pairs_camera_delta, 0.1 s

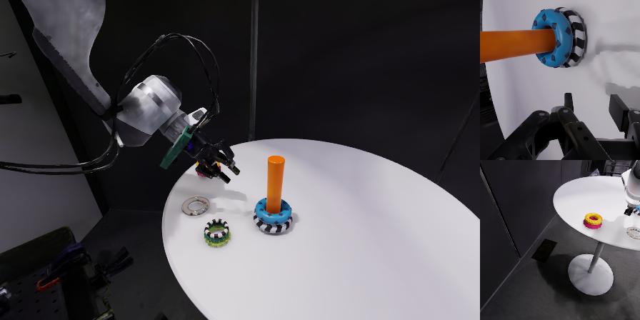R -25 46 618, 73 67 12, -62 57 55, 45. Camera 428, -2 -88 -48

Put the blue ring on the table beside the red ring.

position x=+25 y=+11 z=-28 rotation rx=-0.4 ry=+2.5 rz=+2.6 grip=-1
